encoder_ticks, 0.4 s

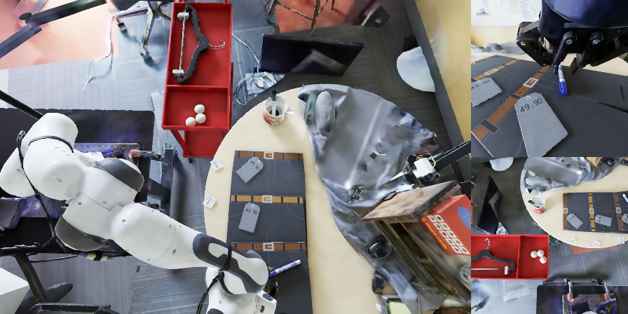R joints -29 51 -5 -85 57 143 -100, 695 -360 83, 53 22 -82, 39 -92 0, 32. Camera 559 -212 1197, 0 24 -97, 100 0 0
1720,2630,1993,1086,2700,3672,911,32

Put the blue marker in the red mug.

1715,2685,2004,1131,2705,3684,901,32
